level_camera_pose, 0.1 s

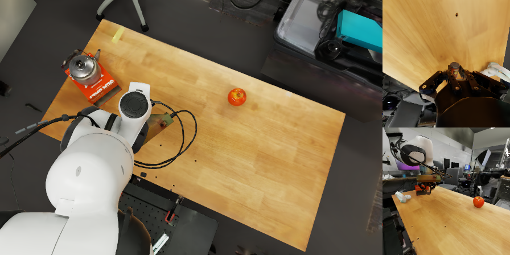R -201 893 266, -17 96 21, -78 0 -62, 25. Camera 990, 0 97 23, 100 0 0
R450723316483596521422500438025

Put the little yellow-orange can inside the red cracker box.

R432720324477594526425500434000
